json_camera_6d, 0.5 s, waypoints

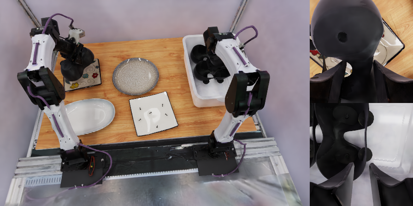R 298 -167 874, 50 19 85, 16 94 -30, 28. L -407 -227 922, 27 2 96, 86 45 -25, 41. Camera 847, -1 -47 -88
{"right": {"position": [0.298, -0.167, 0.874], "rotation": [0.853, -0.282, -0.438, 0.155, 0.940, -0.303], "gripper": 0.028}, "left": {"position": [-0.407, -0.227, 0.922], "rotation": [0.442, -0.891, -0.104, 0.856, 0.453, -0.250], "gripper": 0.041}}

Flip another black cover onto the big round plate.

{"right": {"position": [0.310, -0.163, 0.864], "rotation": [0.836, -0.273, -0.476, 0.120, 0.937, -0.327], "gripper": 0.028}, "left": {"position": [-0.407, -0.226, 0.924], "rotation": [0.442, -0.891, -0.100, 0.855, 0.453, -0.253], "gripper": 0.000}}
